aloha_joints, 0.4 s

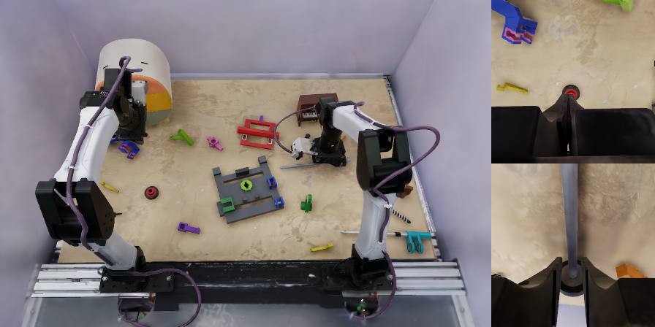R joints 9 120 85 -60 2 -86, 371 -291 23, -7 -5 -100, 99 8 -8, 22. L joints 0 93 86 -58 0 0, 357 307 183, 41 1 -91, 0 -100 -1, 0. Camera -162 13 966, 49 -1 -87, -1 -100 0
[0.001, 1.624, 1.504, -1.018, -0.007, 0.002, 0.00, 0.155, 2.088, 1.492, -1.040, 0.040, -1.499, 0.24]

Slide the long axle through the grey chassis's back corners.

[0.001, 1.624, 1.504, -1.018, -0.007, 0.002, 0.00, 0.161, 2.089, 1.499, -1.052, 0.052, -1.499, 0.24]
